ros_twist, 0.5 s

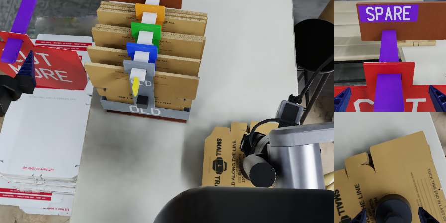R 314 -180 162, 40 -14 -90, -33 -94 0, 59. L 476 379 285, 98 -11 -15, -11 -99 1, 89. Camera 121 38 891, 36 1 -93, 3 -100 0

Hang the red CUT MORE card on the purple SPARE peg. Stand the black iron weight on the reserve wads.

right_twist: {linear: {x: 0.000, y: 0.000, z: 0.000}, angular: {x: 0.00, y: 0.00, z: 0.00}}
right_gripper: {position: 0.060}
left_twist: {linear: {x: -0.046, y: 0.005, z: 0.007}, angular: {x: 0.00, y: 0.00, z: 0.00}}
left_gripper: {position: 0.090}
